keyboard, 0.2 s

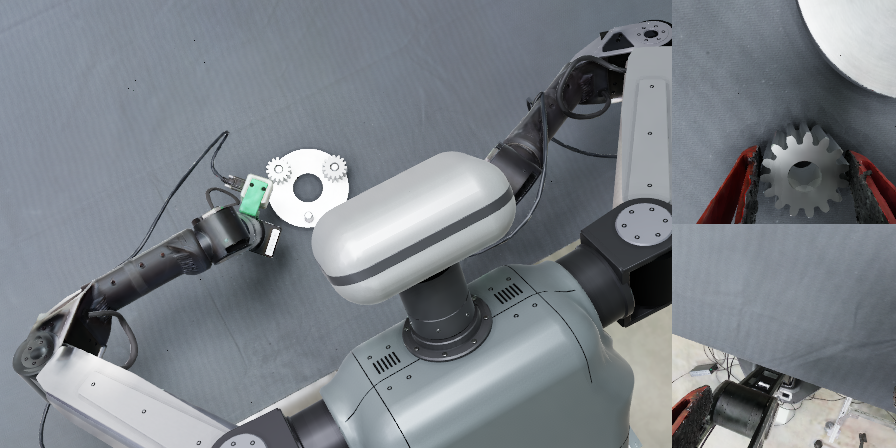R 180 1253 257, -20 96 -19, 73 28 63, 92. L -137 1347 298, 7 97 25, 95 1 -32, 42. Camera 1368, 0 97 23, 100 0 0

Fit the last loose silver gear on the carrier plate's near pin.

L> r1 x42
